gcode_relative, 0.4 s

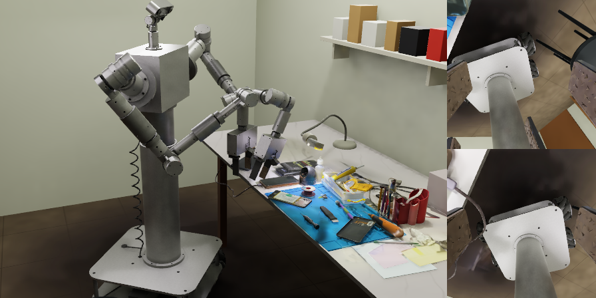R 404 -60 102, 0 0 -100, -29 -96 0, 78. L 481 -107 103, -32 -23 -92, -21 -93 30, 78. Base. Camera 871 -1796 839, -28 90 -34, 95 30 0

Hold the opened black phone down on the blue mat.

T2 G91 G1 X0.0 Y0.0 Z0.0 A0.0 B0.0 C0.0 S77.3
M100 (base) 19.2 -1.7 0.0
